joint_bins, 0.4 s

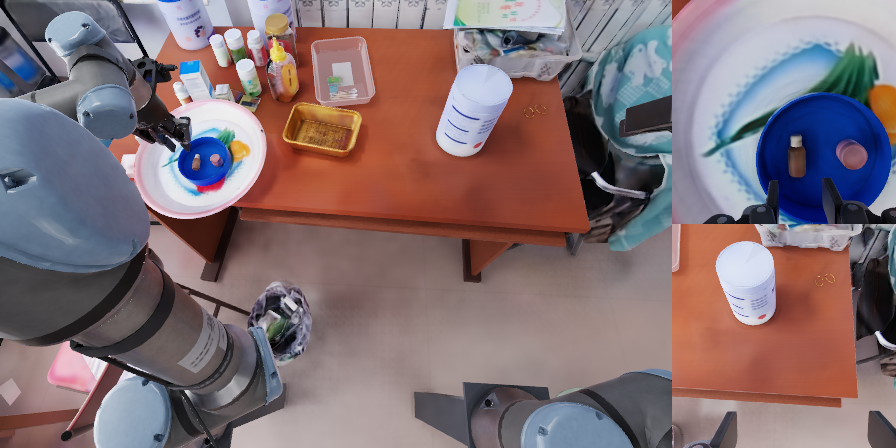R joints -71 -53 -113 -77 80 15, 374 -367 416, 48 -1 -88, 1 -100 2, 87. L joints -62 -103 -109 -56 85 26, 550 424 118, 8 -6 -100, 4 -100 6, 34. Camera 69 1 770, 41 6 -91, 6 -100 -4

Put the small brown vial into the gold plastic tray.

128 128 128 128 128 128 253 126 113 119 153 128 129 100
